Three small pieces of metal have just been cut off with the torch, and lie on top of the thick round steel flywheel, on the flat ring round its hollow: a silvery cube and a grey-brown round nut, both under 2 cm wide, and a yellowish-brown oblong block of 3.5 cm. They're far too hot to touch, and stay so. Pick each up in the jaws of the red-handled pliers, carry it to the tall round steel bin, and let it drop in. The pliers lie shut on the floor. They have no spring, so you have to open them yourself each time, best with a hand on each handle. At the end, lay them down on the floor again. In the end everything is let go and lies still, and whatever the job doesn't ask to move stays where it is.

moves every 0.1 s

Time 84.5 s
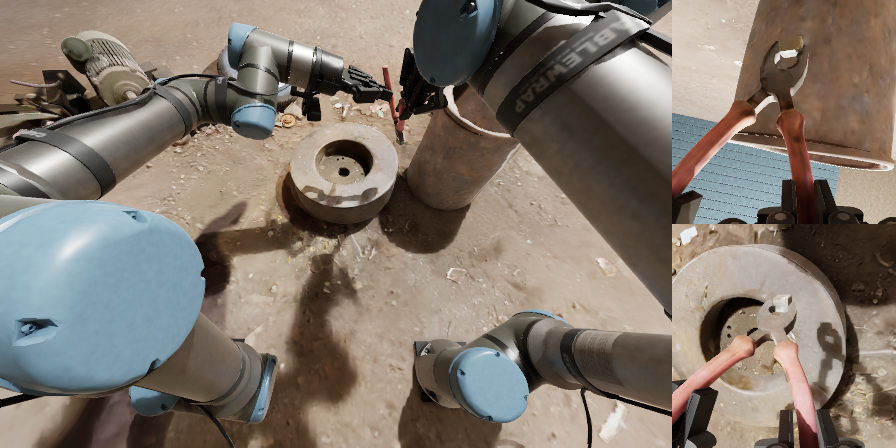C565 R530585357477596514530520407016 L528588376593536505487521597014

R503482500501497499500 L503482497501497499490
R503483500501497499500 L503483497501497499490
R502483500501497499500 L502483497501497499490
R502483500501496499500 L502483497500497499490
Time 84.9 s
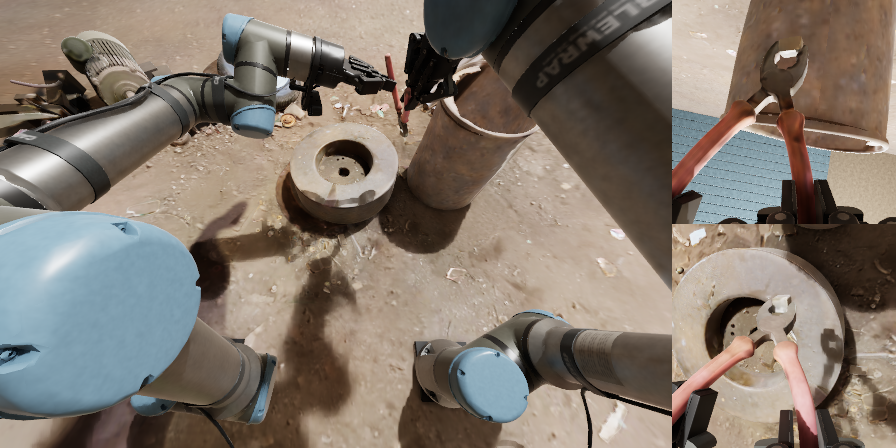C565 R532579356478597514534521408016 L528582376593535509483520597014

R502482500500496499500 L502483496500497499490
R503483500500496500500 L503483496500497499490
R503482500501497500500 L503482497501497499490
R503483500501497499500 L503483497501497499490
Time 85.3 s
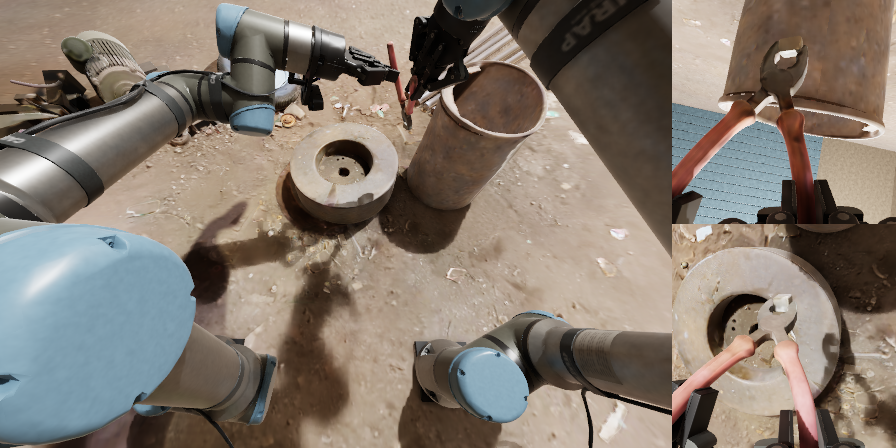C565 R533573356478597513538521410016 L528576375593534513480520596014

R503482500501497499500 L502482497501497499490
R502482500501496499500 L502482497501497499490
R502482500501496499500 L502482497501497499490
R503483501501496499500 L503482497501497499490
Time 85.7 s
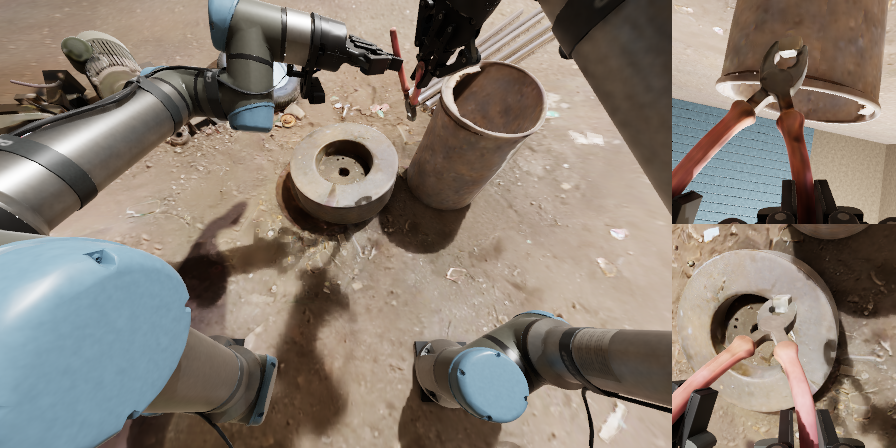C565 R534567356479597513543521412016 L529570375593533517476519595014

R504483501501497499500 L503483497500497499490
R504483501501497499500 L504483497500497499490
R506483501501496499500 L505483497501496498490
R507484501501495499500 L507483498501496498490
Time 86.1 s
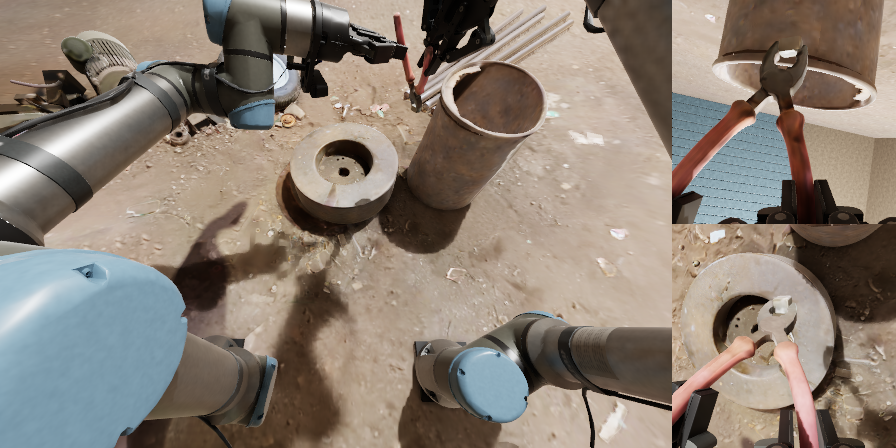C565 R536562356480597512547521414016 L529564375593531522471519594014

R508485501501495499500 L507484498501496498490
R509486501501496499500 L509486498501496499490
R511488501501496499500 L510487498501496499490
R512488502501496499500 L512488498501496499490
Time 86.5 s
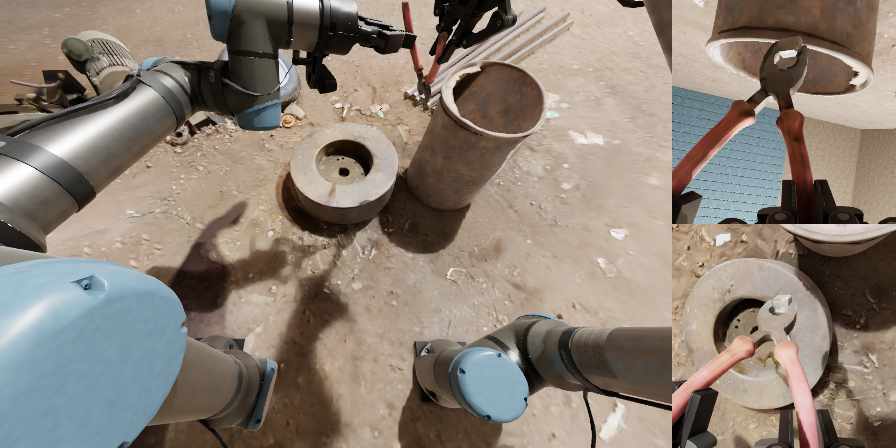C565 R539557356481597512552521417016 L532560375592529527467519592014

R513490502501495499500 L512490499501496498490
R514492503500495499500 L514492500501496498490
R515494503500496499500 L515493500500497498490
R515495503500496499500 L515495500500497499490
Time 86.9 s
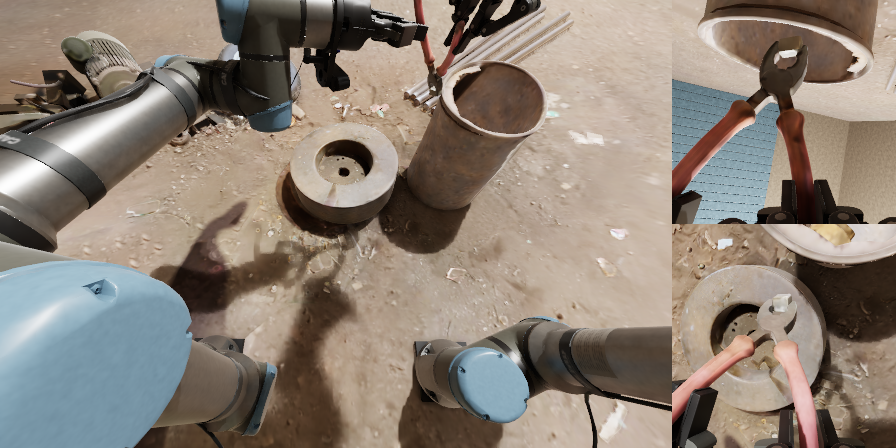C565 R544554357482598512556520420016 L536557375591527532462519591014

R515497503501496499500 L515497500501497499490
R516498503501496499500 L516498500501496499490
R516499504501497499500 L516499500501497499490
R516500503501497499500 L516500500500497499490
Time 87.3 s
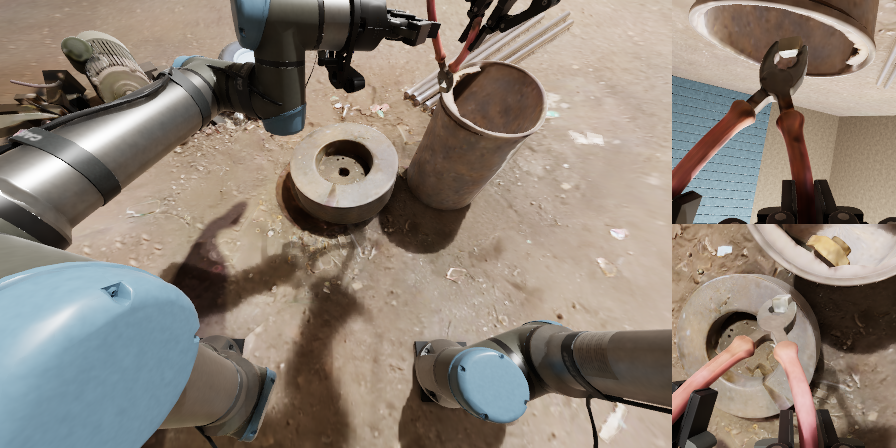C565 R550554358483598512560520423016 L541556376589526536458519589014

R515501504501496499500 L516501500501497499490
R516501504501496499500 L517501500501497499490
R516501504500497499500 L517501501501497499490
R516501503500497499500 L517501500500498499490
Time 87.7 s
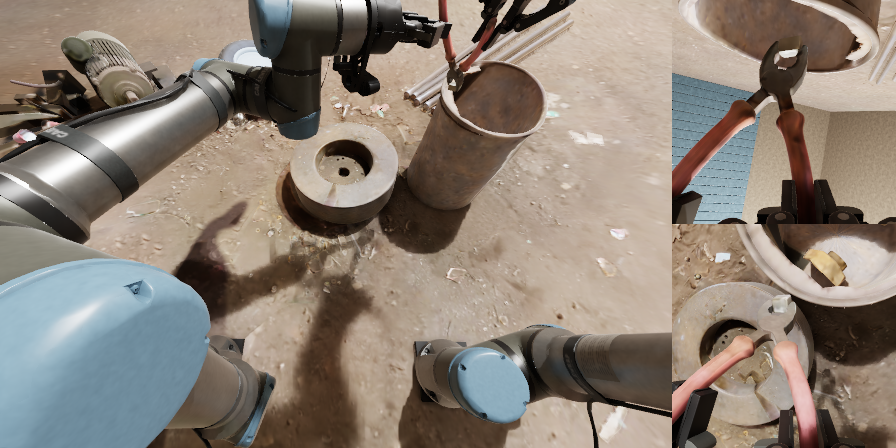C565 R556554359484598511564519425016 L547557376588525540455518587014

R515501503500497499500 L516501500500497498490
R515502503501496499500 L516502500500497498490
R515502504501497500500 L516501501501497499490
R516502504501497500500 L517501501501498499490
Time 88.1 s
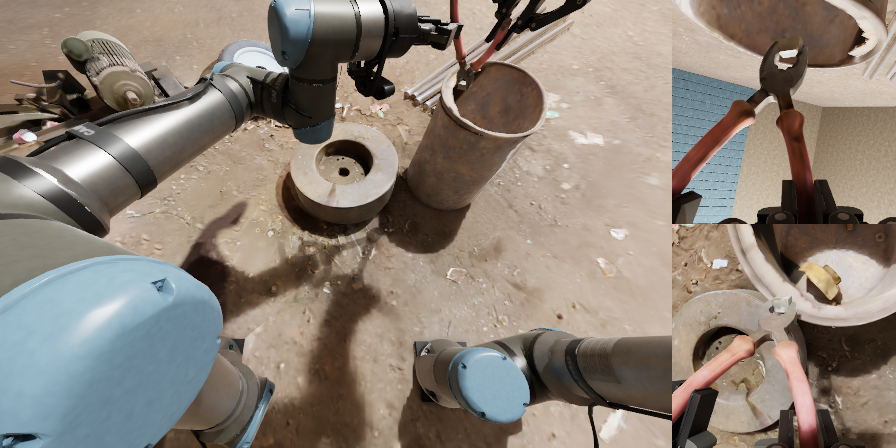C565 R562555360484598512567519428016 L552558377587523544452519586014

R515502503500497500500 L516501501501498499490
R515501503500496499500 L516501500500497498490
R515501503500496499500 L515501500500497499490
R514501503501497499500 L515501500500497499490
